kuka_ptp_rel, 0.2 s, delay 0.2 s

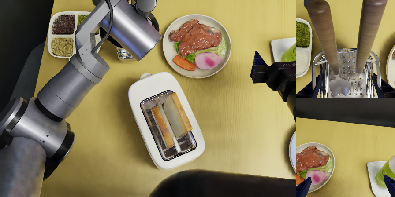R joints -12 -8 -7 -139 -14 86 -94, 446 -223 250, 83 12 -55, 15 -99 2, 103. L joints -51 21 -26 -83 18 92 43, 525 136 134, 46 8 -88, 17 -99 0, 74. Camera 141 47 900, 25 2 -97, 10 -100 0

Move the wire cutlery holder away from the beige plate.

L: PTP_REL {A1 4.40, A2 2.73, A3 1.19, A4 -7.51, A5 0.79, A6 3.11, A7 -1.12}
L: GRIP(60.3)
